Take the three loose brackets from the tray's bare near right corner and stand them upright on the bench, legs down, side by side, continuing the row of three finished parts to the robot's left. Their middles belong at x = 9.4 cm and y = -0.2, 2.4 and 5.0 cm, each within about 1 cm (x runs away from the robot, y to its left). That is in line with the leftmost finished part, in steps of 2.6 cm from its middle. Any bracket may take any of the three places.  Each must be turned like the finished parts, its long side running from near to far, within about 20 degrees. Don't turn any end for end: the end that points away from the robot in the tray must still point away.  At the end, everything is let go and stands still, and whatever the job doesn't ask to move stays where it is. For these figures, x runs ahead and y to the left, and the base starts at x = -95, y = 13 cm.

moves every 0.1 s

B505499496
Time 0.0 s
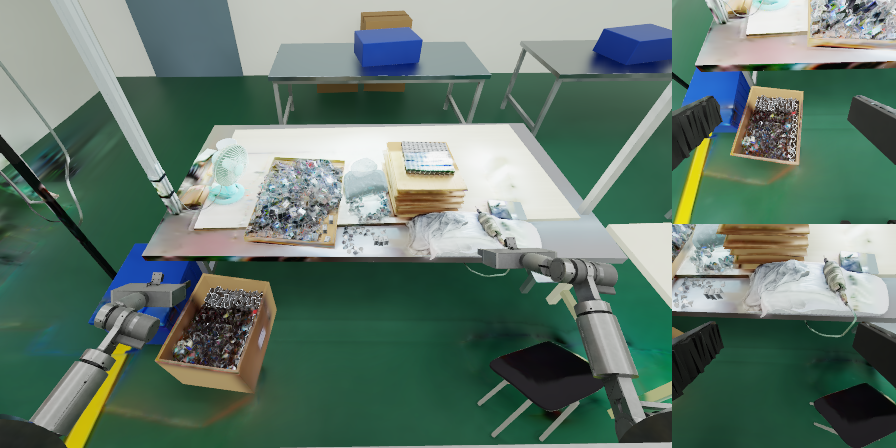C546 R623700412499568573600499501096e631662277 L362715392497568574600504500096e362664256 E500548

B510498492
B515497490
B519496487
B521496486
B521495485
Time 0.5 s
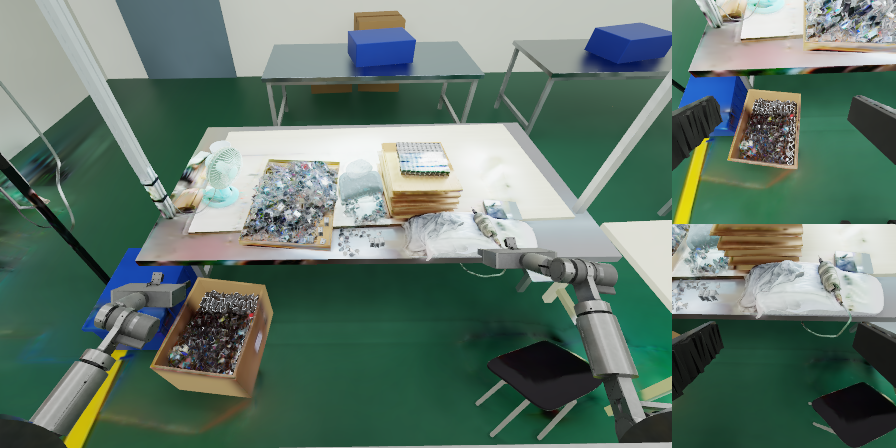C546 R629706412500568573600499500096e634667276 L367720396498568574600504499096e365670259 E500548

B522494485
B522494485
B522494485
B522494485
B522494485
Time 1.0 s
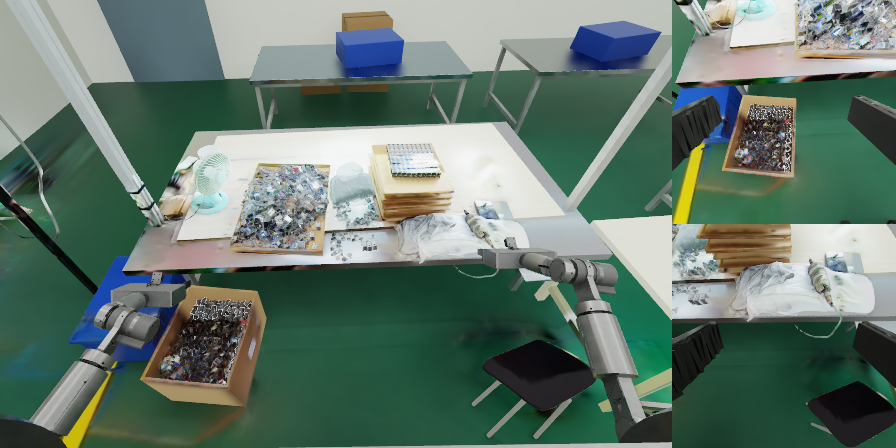C546 R626707414500568573600499500096e632668278 L364721397498568574600504499096e362671260 E500548

B521494485
B521494485
B521494485
B522494485
B522494485
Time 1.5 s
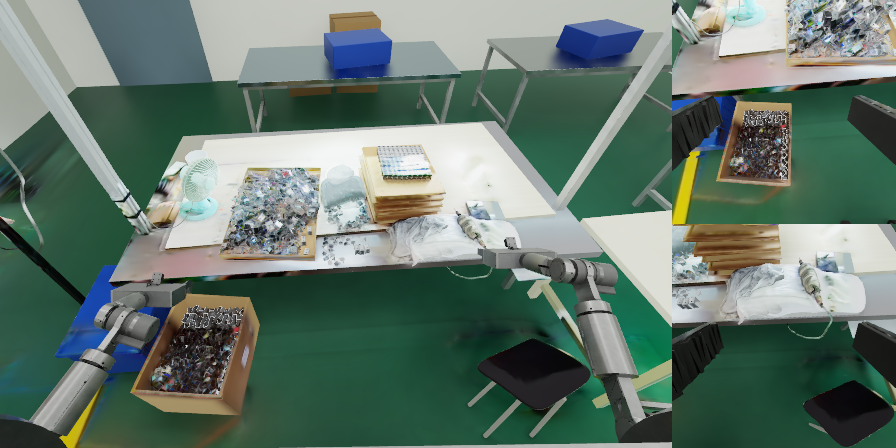C546 R627704413499568573600499502096e635666278 L365719393497568574600504500096e365668256 E500548

B522494485
B522494485
B522494485
B522494485
B522494484
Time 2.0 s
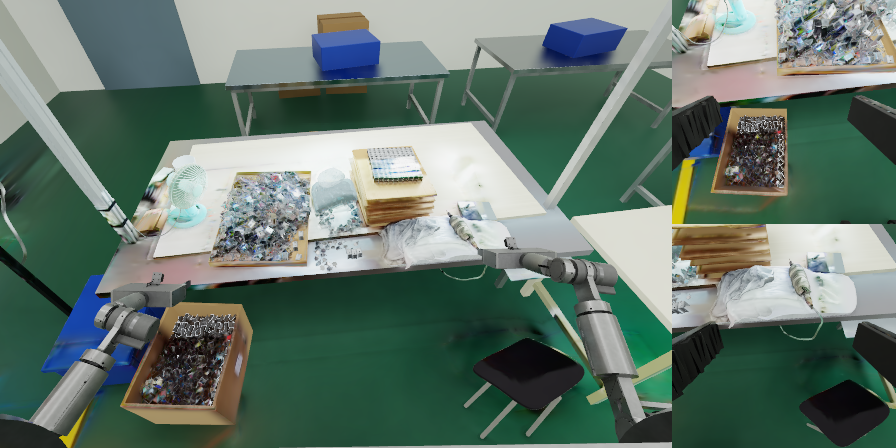C546 R626711411500568573600499501096e632672276 L364725394498568574600504499096e363675257 E500548

B522494484
B522494485
B522494485
B521494485
B521494485
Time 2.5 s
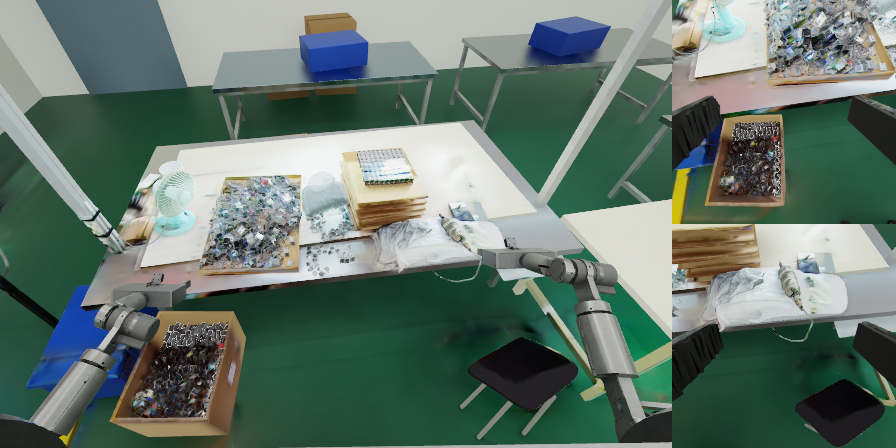C547 R626709411500568573600499500096e632671276 L364724395498568574600504499096e362673258 E500548

B521494485
B522494485
B522494485
B522494485
B522495485
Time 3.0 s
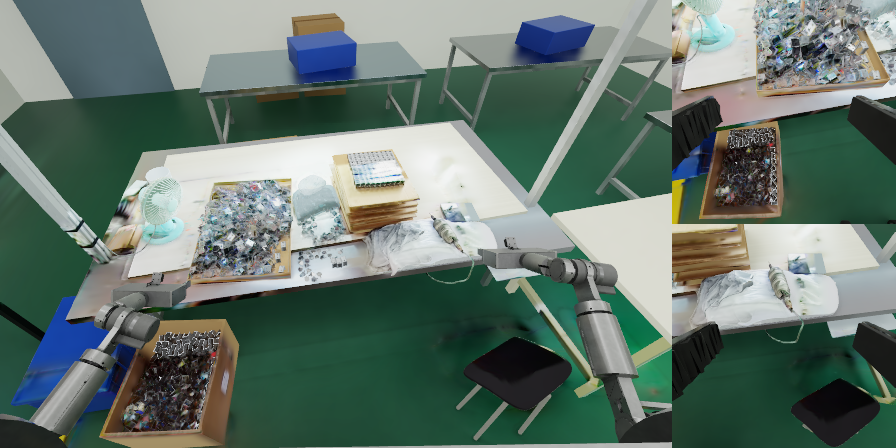C546 R626705415500568573600499501096e633666280 L364719396498568574600504500096e364669259 E500548

B522495485
B522495485
B522494485
B522494485
B522494484
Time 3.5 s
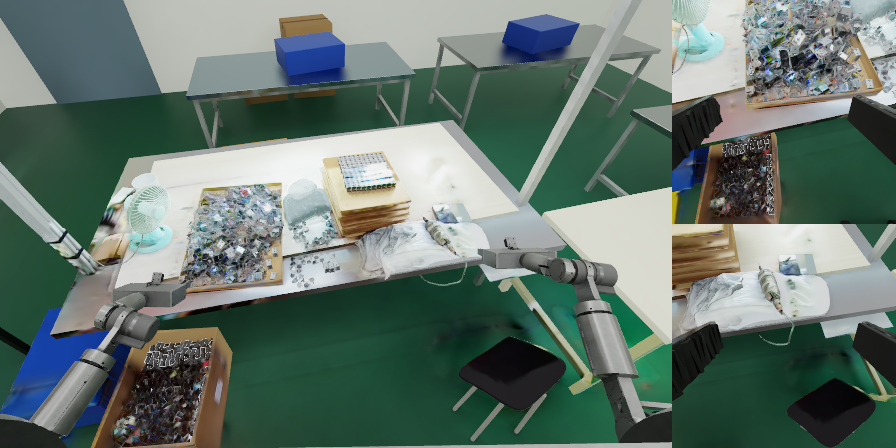C547 R626710413499568573600499501096e634672277 L365725393497568574600504500096e364674256 E500548

B522494484
B522494485
B522494485
B522495485
B522495485
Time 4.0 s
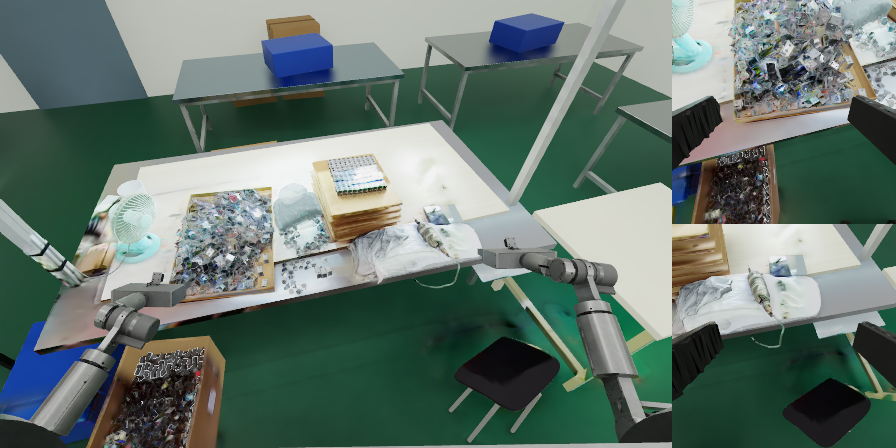C546 R627706414500568573600499500096e633667278 L365720397498568574600504499096e364670260 E500548

B522495485
B522494485
B522494485
B522494485
B522494485
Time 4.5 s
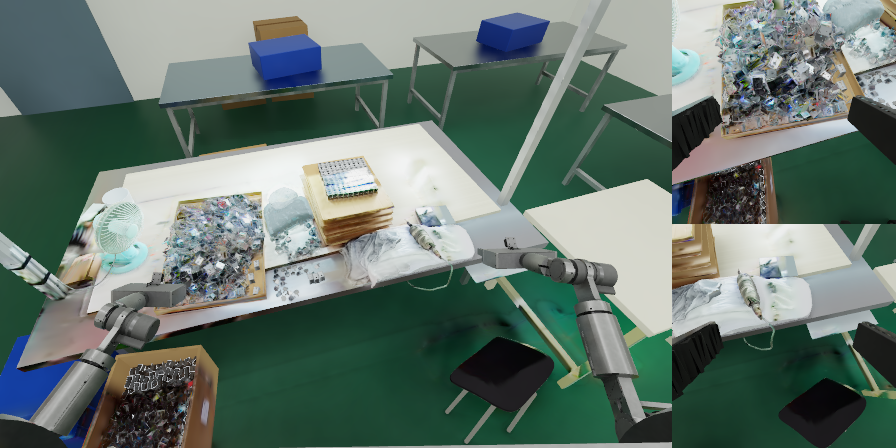C546 R627705413500568573600499501096e634666278 L365719395498568574600504499096e364669258 E500548

B522495485
B522495485
B522495485
B522495485
B522494485
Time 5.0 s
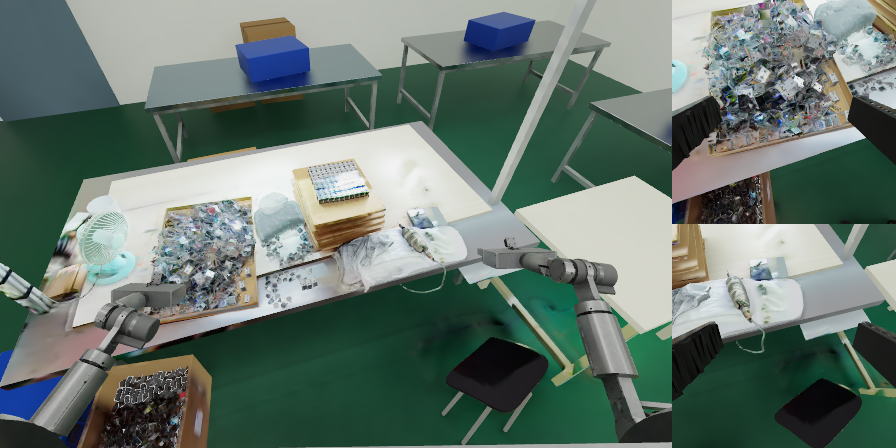C546 R627702414499568573600499502096e635664279 L365717394497568574600504500096e366666257 E500548

B522494485
B522494485
B522495485
B522495484
B522495484
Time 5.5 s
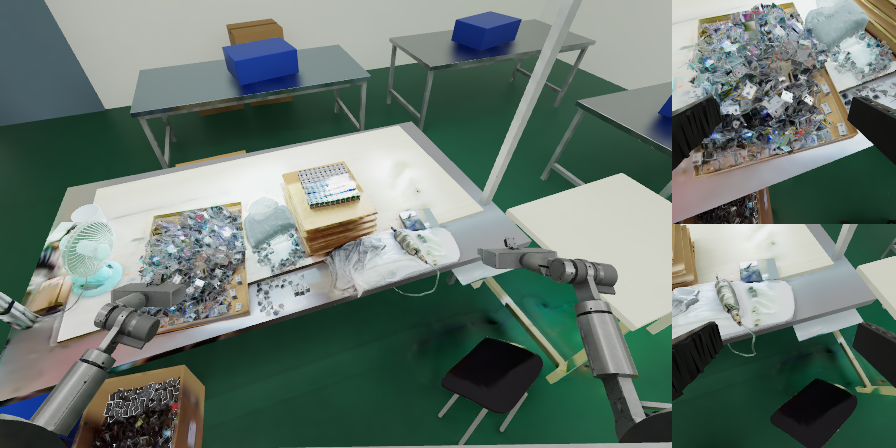C547 R626706415500568573600499501096e633667279 L364720396498568574600504499096e364670259 E500548

B522495484
B523495485
B523495485
B523495485
B522495485
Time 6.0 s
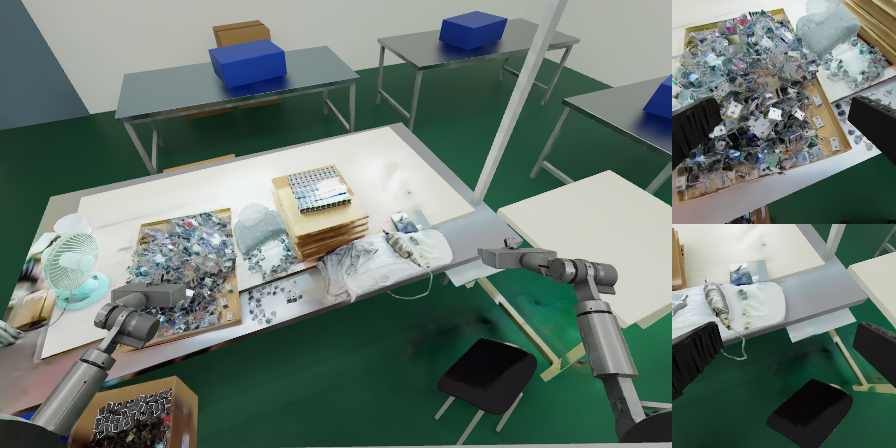C547 R630710414500568573600499501096e636672279 L368724397498568574600504499096e367674260 E500548

B522494485
B522494485
B522494485
B522495485
B522495485
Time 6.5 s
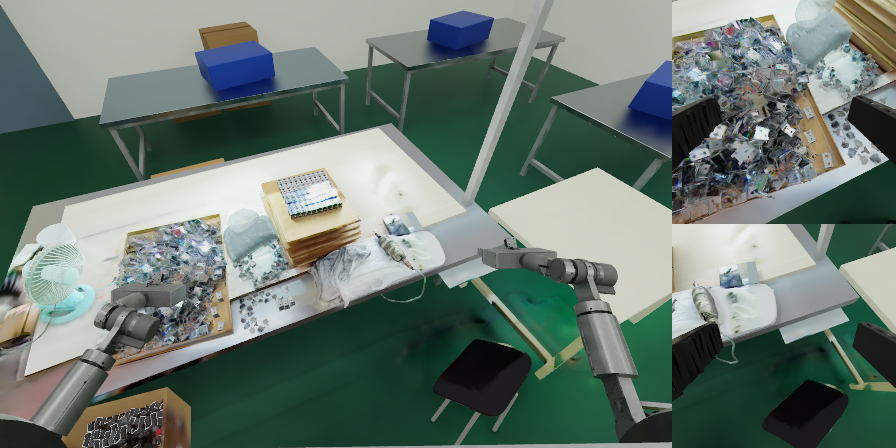C546 R627706413500568573600499501096e634667277 L365720395498568574600504499096e364670258 E500548

B522495485
B522495485
B522495485
B523495485
B523495485
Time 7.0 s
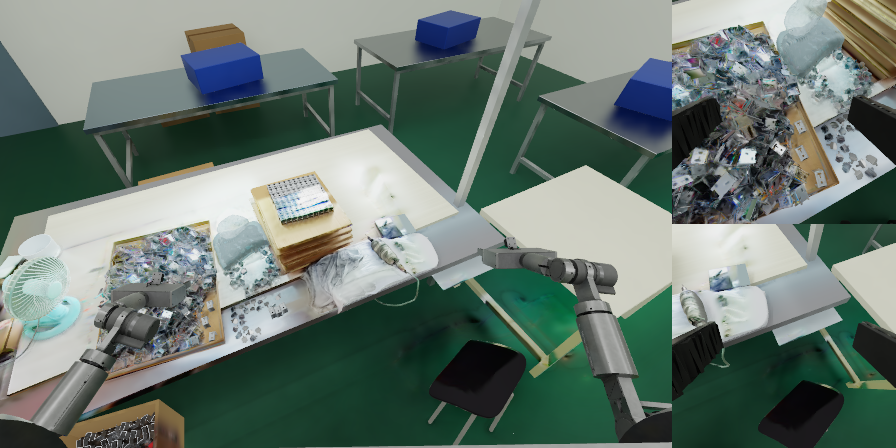C546 R629703420499568573600499502096e636664285 L367717400497568574600504500096e367667263 E500548

B523495484
B522495484
B522495484
B522495485
B522495485
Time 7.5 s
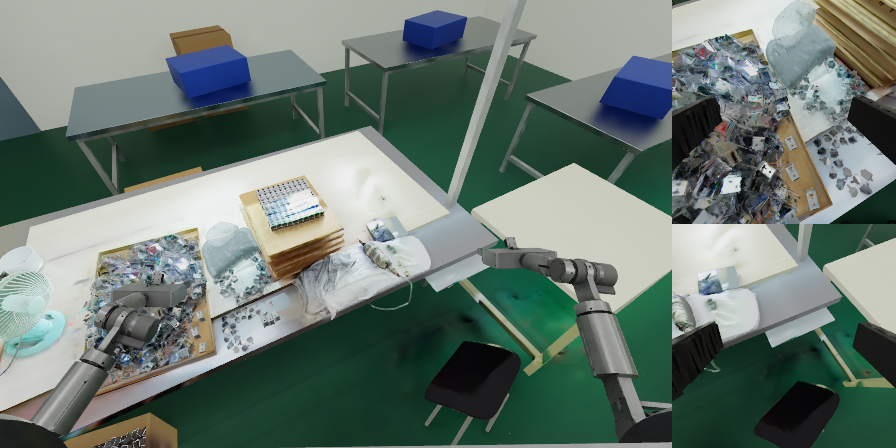C546 R631705415500568573600499501096e638667279 L369719397498568574600504499096e368669260 E500548

B522495485
B522495485
B522495485
B523495485
B523495485
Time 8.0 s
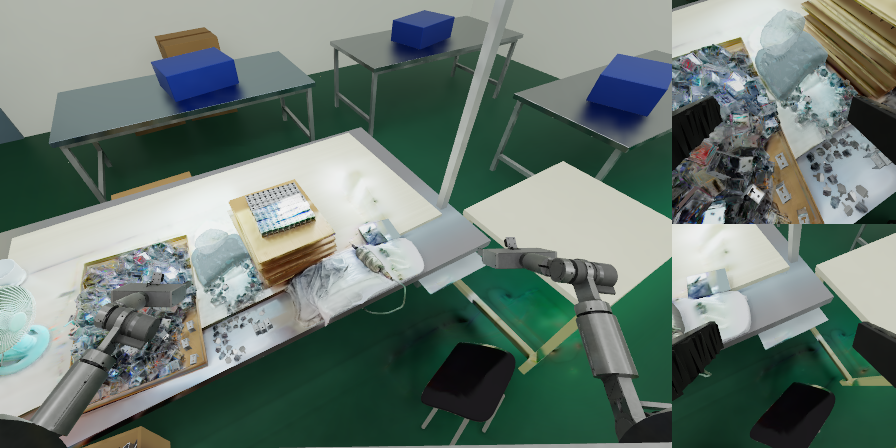C546 R627703417499568573600499501096e635665282 L365717398497568574600504500096e365667261 E500548

B523495485
B523495485
B522495485
B522495485
B522495485
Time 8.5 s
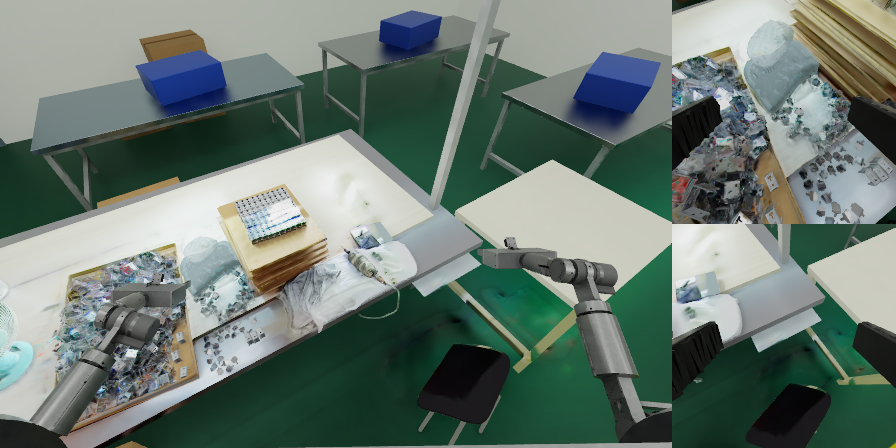C547 R625710411500568573600499501096e631672275 L363725393498568574600504499096e362674256 E500548

B522495485
B522496485
B522496485
B522496485
B523495485
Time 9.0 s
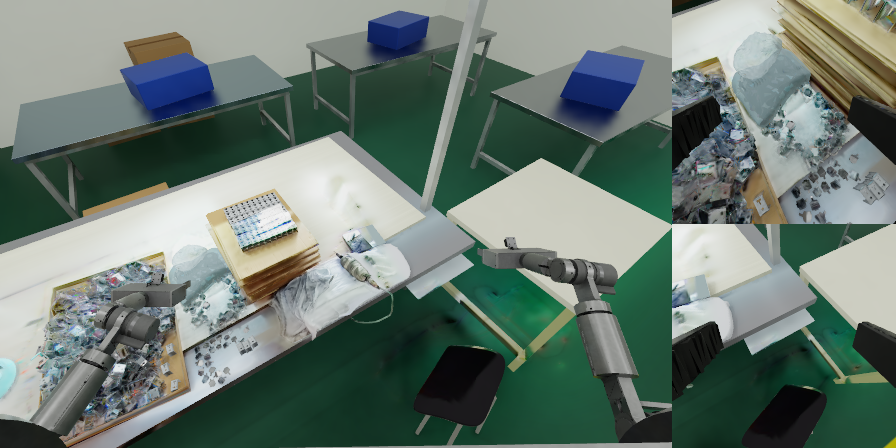C546 R626702410501568573600499500096e631664275 L364717395499568574600504498096e361666258 E500548

B523495484
B523495485
B523495485
B522495485
B522495485
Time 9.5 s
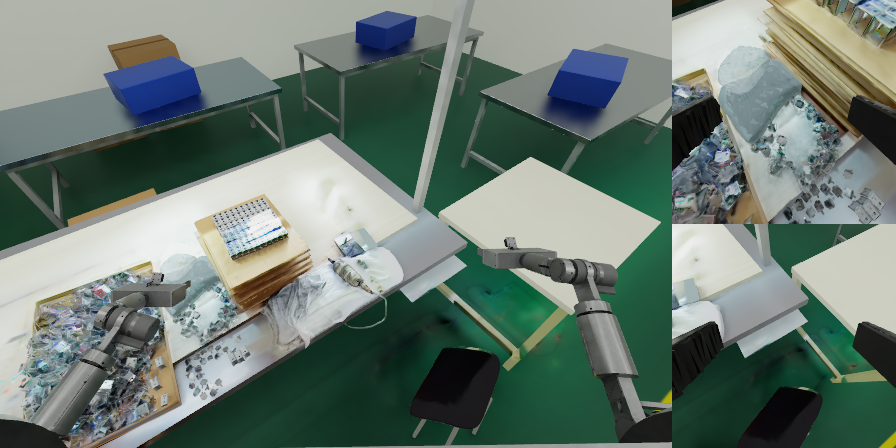C546 R628705416500568573600499501096e635667280 L366720397498568574600504500096e366669260 E500548

B522496485
B522496485
B522496485
B522496485
B518496488
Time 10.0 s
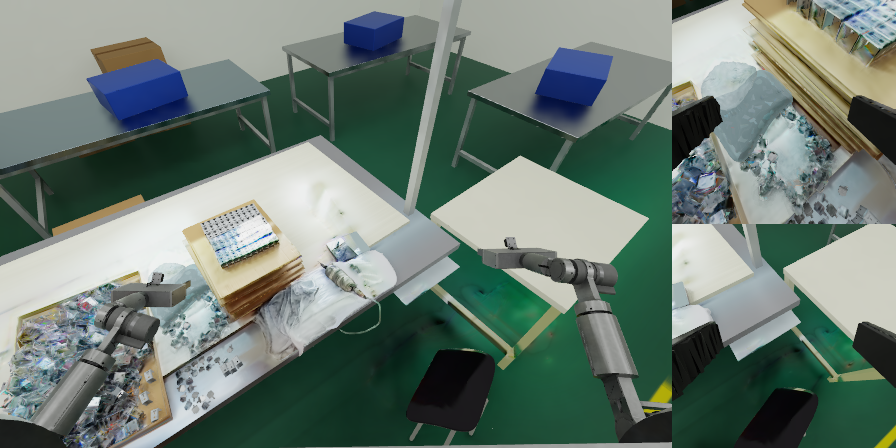C547 R626706414500568573600499501096e633668278 L364721396498568574600504499096e363670258 E500548

B513497492
B508498495
B505499497
hold
hold
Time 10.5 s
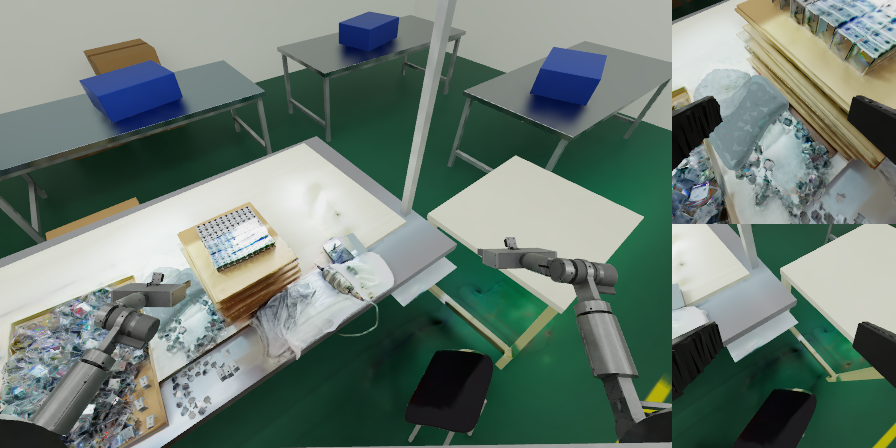C547 R629706411500568573600499501096e637668275 L368721392498568574600504500096e368670255 E500548

hold
hold
L500500500493496498460
L500501499486492497460
L501498502486491496463
L501498502486490496473
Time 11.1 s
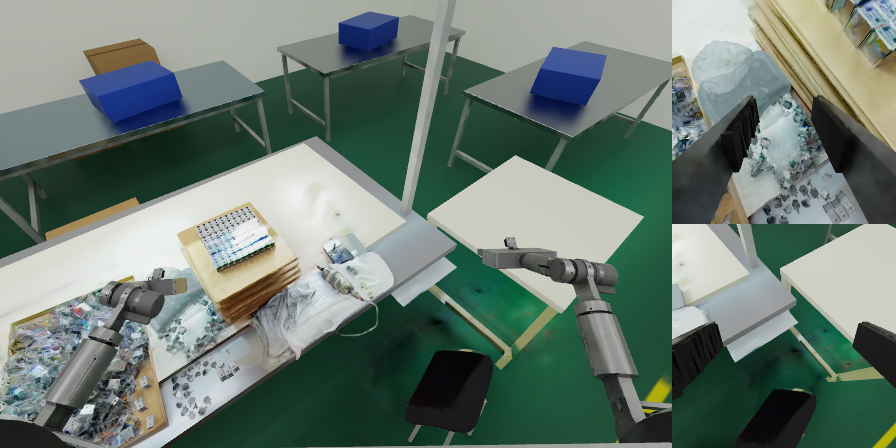C547 R629706411500568573600499501096e637668275 L367722390493582557599500511037e371670265 E500548

L501497502492495498493
L501497503
hold
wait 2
L499516485497498499500e501502490
L494554443489494496500e501505465
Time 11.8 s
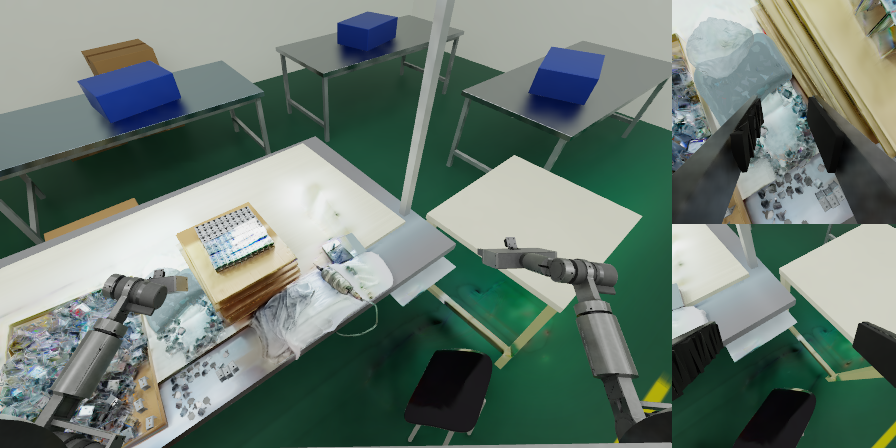C547 R630706410500568573600499501096e637668275 L367728384493587550599498516033e373669265 E500548

L488590391481490493500e501506437
L484602352475486493500e501502420
L490557409485491497500e500499453
L489546408486492498500e500495455
L483556372481488497500e500490440
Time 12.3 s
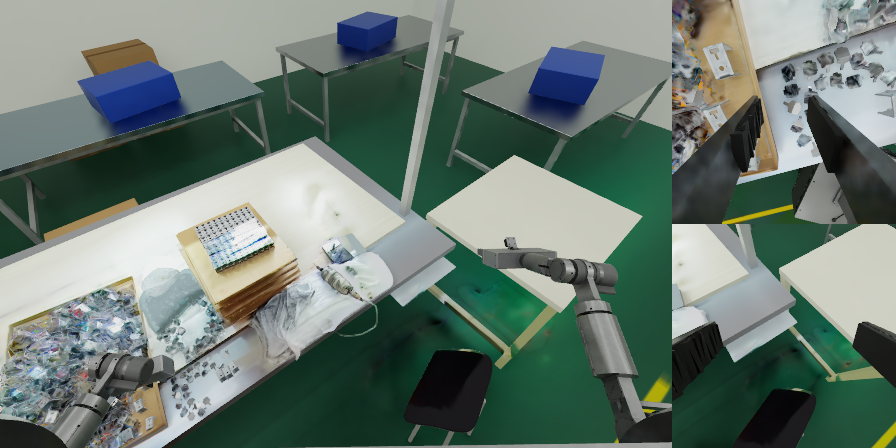C547 R630706410500568573600499501096e637668275 L360767322495599515593499537033e373670236 E500548

L487536403486490498500e500491456
L496511463495496499500e500496484
L500502494
hold
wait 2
L499505501500501501500
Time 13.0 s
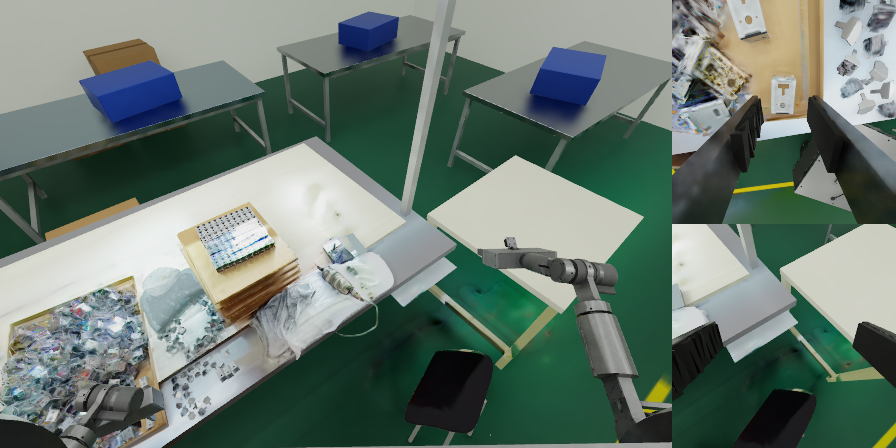C547 R629706411500568573600499501096e637668275 L358774305495600507590501543033e373668226 E500548

L498511501500503501500
L498513501499503500500
L498513501499503500500
L498512502
L499513501
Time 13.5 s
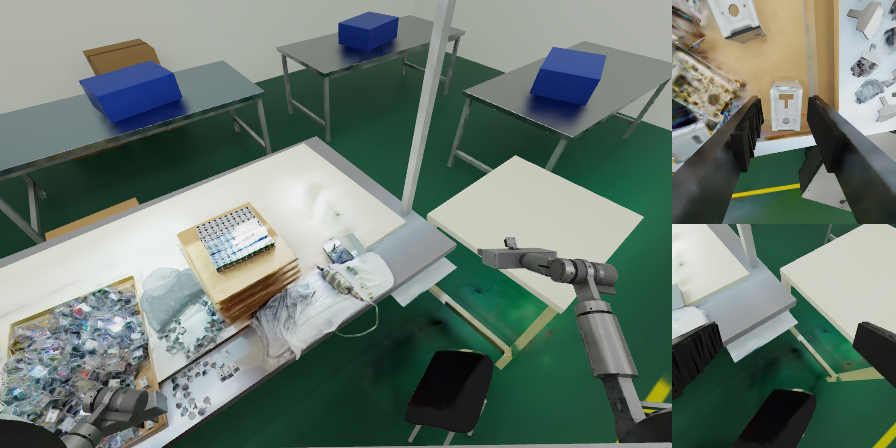C547 R629706411500568573600499501096e637668275 L358781305495600506592502538033e372668229 E500548

L499509501
L499505501
L500503500500500500478
L500500500500500500478
L500500500500500500491
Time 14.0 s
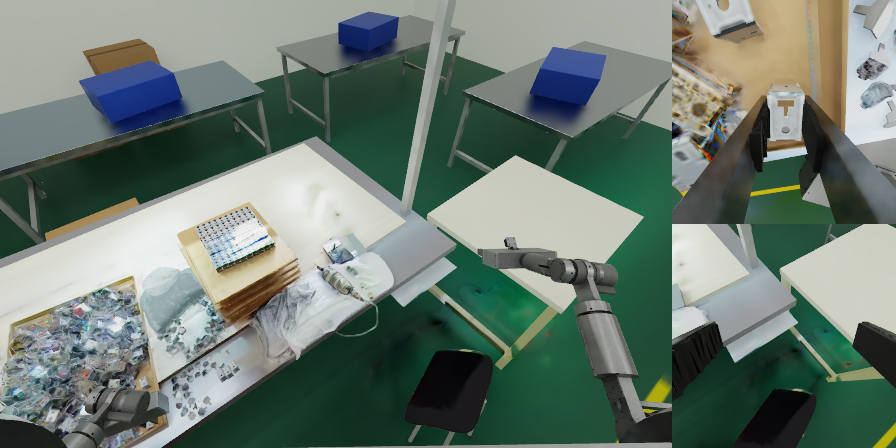C547 R629706411500568573600499501096e637668275 L357783306495600506592502538020e372669231 E500548

L500500500500500500492
L500500500500500500491
L500494500
L500488500
L500487500
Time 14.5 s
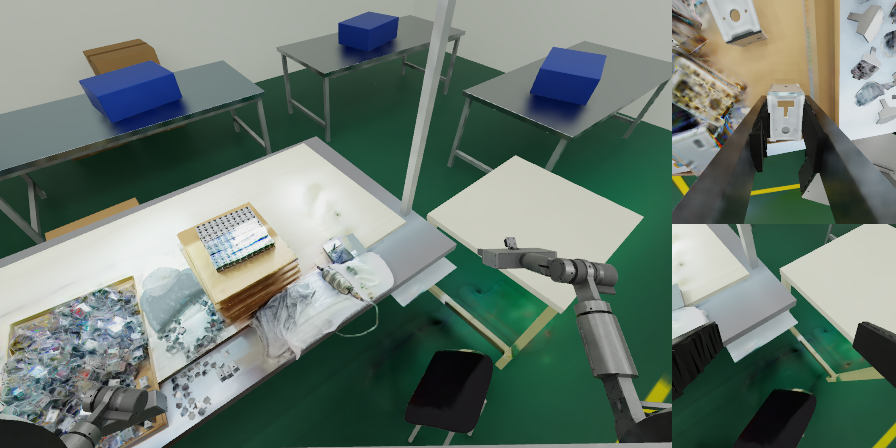C547 R629706411500568573600499501096e637668275 L357780306495600506592502538020e372668230 E500548

L500487500
L500487500
L501487500
L501493500
L500493500
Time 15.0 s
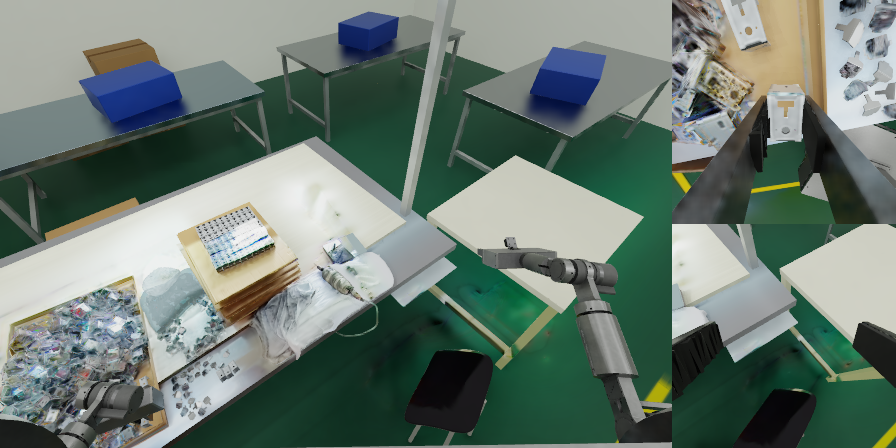C547 R629706411500568573600499501096e637668275 L357774306495600506592502538020e372668227 E500548

L500488499
L501486500
L501487500
L500487500
L500487500
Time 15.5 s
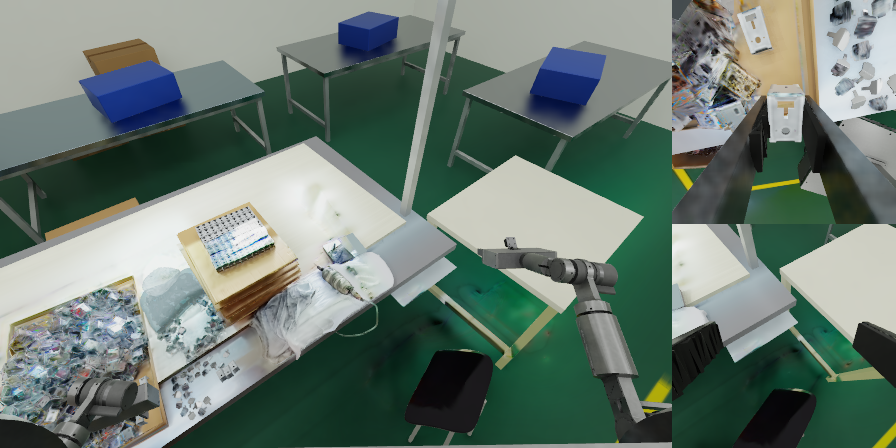C547 R629706411500568573600499501096e637668275 L357766306495600506592502538020e372667225 E500548

L500493500
hold
hold
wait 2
L507504505500498500490e506502506
L525515520499493499490e518508526
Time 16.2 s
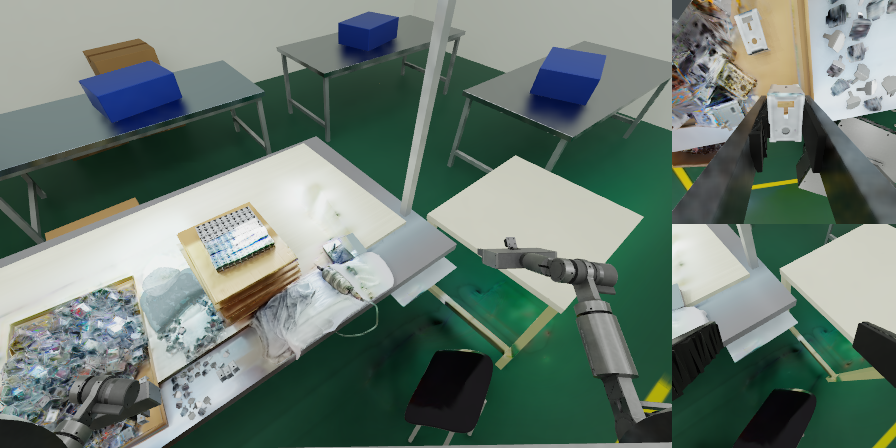C547 R629706411500568573600499501096e637668275 L360767308495600506591502541020e374668228 E500548

L546524538498489497490e530512548
L561523551497488496490e538510562
L565516554497488497490e539505565
L556507549499491498490e532499555
L536501532499495498490e520497535
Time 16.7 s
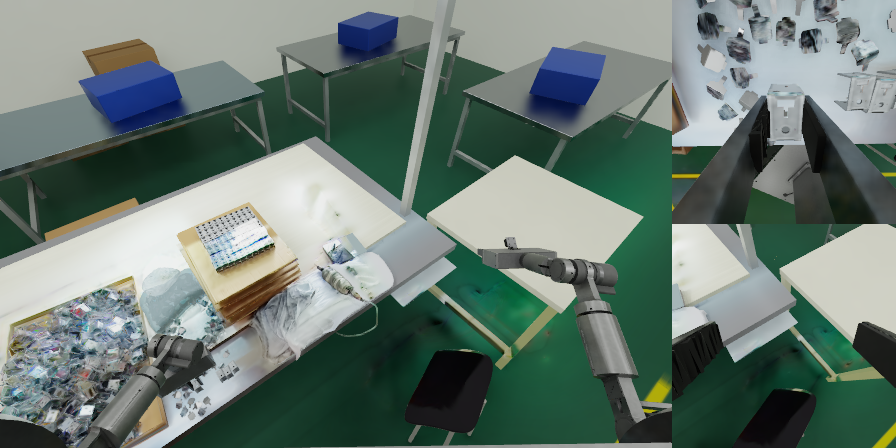C547 R630706410500568573600499501096e637668275 L389776332500600500581500558020e391671255 E500548

L514499513e508498514
L502500503
hold
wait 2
L498503500501500501490
L496507500
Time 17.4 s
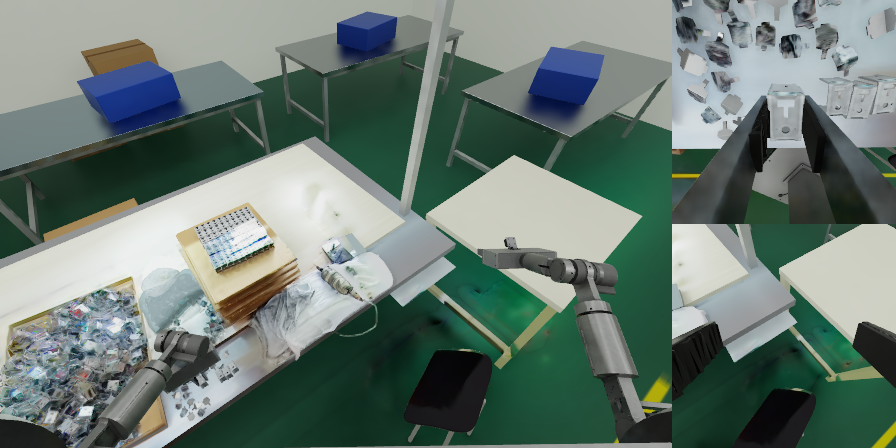C547 R629706411500568573600499501096e637668275 L390777334500600501581500559020e392670259 E500548

L498511500
L500513500
L500513500
L499513500
L499512500
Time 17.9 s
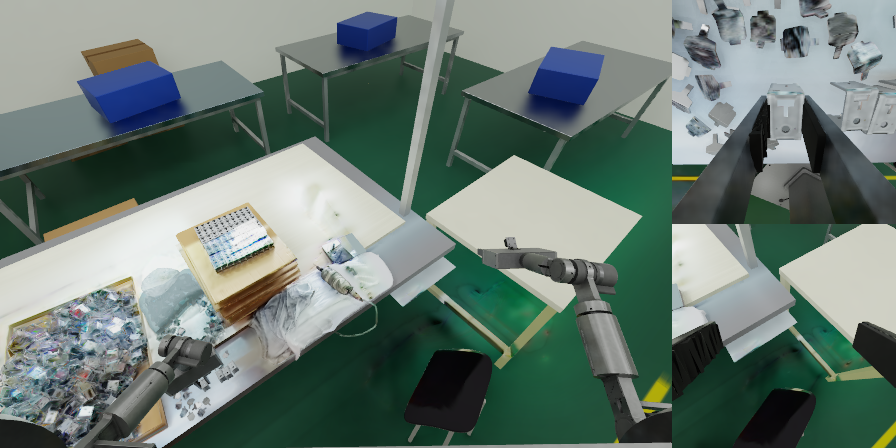C547 R629706411500568573600499501096e637668275 L390784334500600501581500559020e391670262 E500548

L500507500
L500503500
L499504501
L499502501500500500514
L500500500500500500511
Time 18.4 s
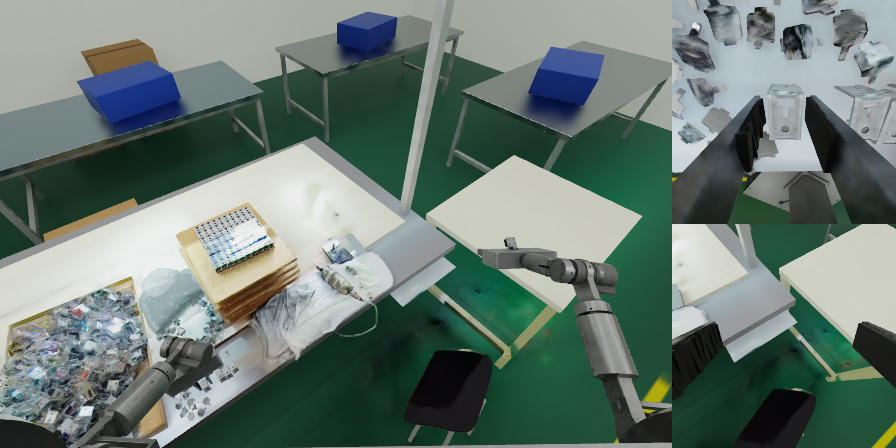C547 R629706411500568573600499501096e637668275 L390786334500600501581500559030e391670263 E500548

hold
hold
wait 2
L500494500
L500488500
L500490500
